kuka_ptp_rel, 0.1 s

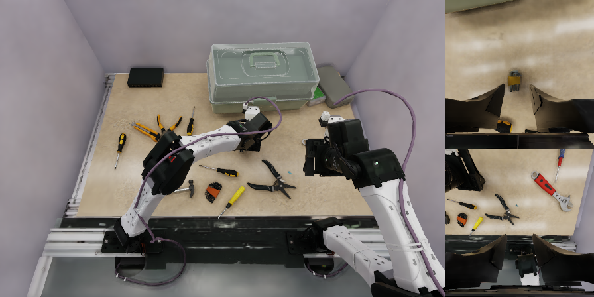R joints 15 52 64 -69 7 12, 183 -270 214, 53 2 -85, 1 -100 -2, 59. L joints -52 130 102 -32 -25 -39, 361 -78 34, 59 -7 -80, -11 -99 1, 59. Camera -109 12 864, 48 0 -88, 0 -100 0

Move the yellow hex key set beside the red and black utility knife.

R: PTP_REL {A1 0.00, A2 0.00, A3 0.00, A4 0.00, A5 0.06, A6 0.00}
R: GRIP(60.1)
L: PTP_REL {A1 0.02, A2 0.17, A3 -0.11, A4 0.22, A5 0.01, A6 0.03}
L: GRIP(59.6)
